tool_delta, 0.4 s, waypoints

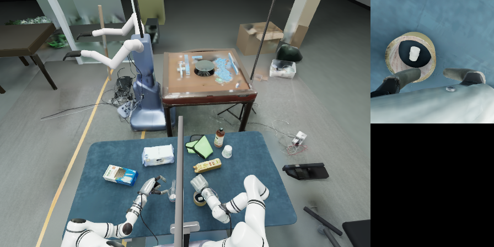R 60 1162 455, -2 100 1, -57 -2 82, 34, tips -3 98 124, -12 130 143, -19 82 91, -37 86 78, -52 84 64. L -143 1077 438, 89 44 13, -22 17 96, 53, tips -33 86 128, -32 130 157, -7 82 92, 3 93 75, 22 92 73. Camera 1246, -2 75 66, 100 2 0

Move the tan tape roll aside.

R508506506500500500497 L497500510502498499497
